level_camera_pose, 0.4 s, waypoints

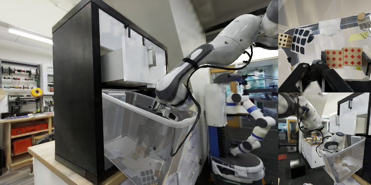R 5 233 560, -46 88 -13, -61 -21 76, 57. Camera 337, 0 -4 100, 100 5 0
R501558390454588487439479576057

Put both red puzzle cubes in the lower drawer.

R505557388455588487439480577017
